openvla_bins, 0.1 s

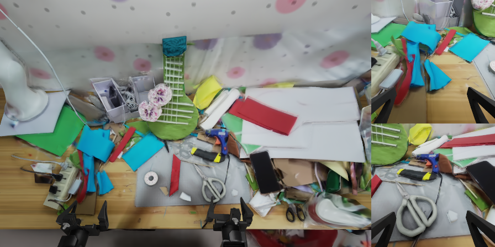R 143 269 708, 3 -67 74, 100 3 -1, 99. L -329 279 700, 0 -67 74, 100 1 1, 99. Camera 836, 1 -43 -90

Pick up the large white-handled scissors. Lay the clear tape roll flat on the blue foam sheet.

128 127 128 126 127 127 152 130 127 129 124 128 129 201
